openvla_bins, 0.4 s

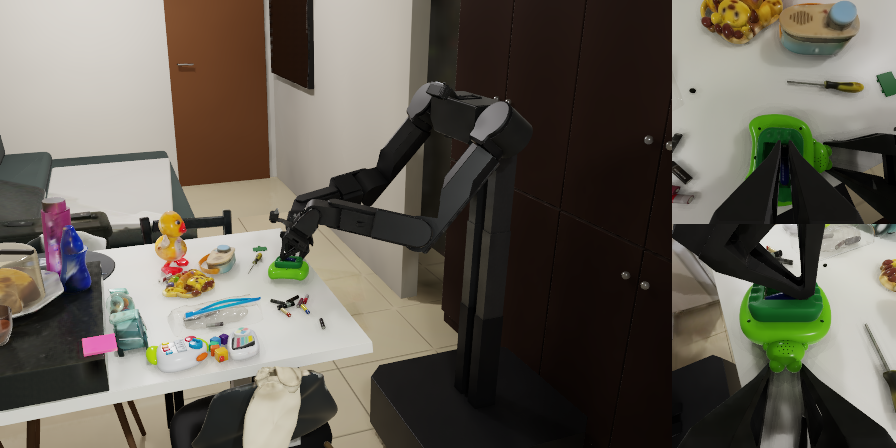R -133 117 2024, -9 83 -55, -99 -3 11, 35. L -157 93 1937, -56 76 32, 5 -35 93, 9. Camera 820, 0 -94 -34

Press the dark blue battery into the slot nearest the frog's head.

128 128 128 128 128 128 55 126 125 125 126 128 127 0
